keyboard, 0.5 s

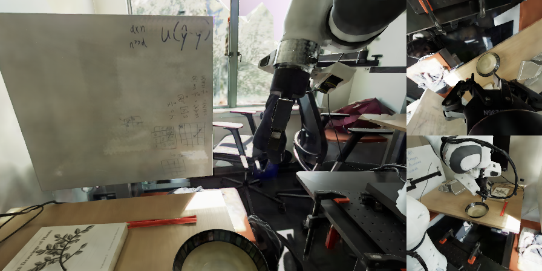R 159 172 419, -21 95 -22, -33 -28 -90, 59. Camera 455, 0 33 94, 100 1 0

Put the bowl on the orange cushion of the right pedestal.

> a21 f70 s2 k8 e6 l1 x4
